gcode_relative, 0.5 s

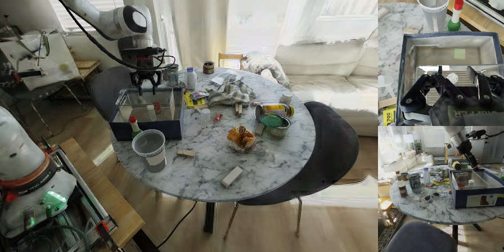R 474 33 172, -40 -35 -85, -63 77 -2, 56. Camera 125 -572 576, 52 52 -68, 67 -74 -6

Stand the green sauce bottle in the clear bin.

G91 G1 X-51.5 Y-37.7 Z15.5 A8.0 B-9.6 C0.0 S55.8
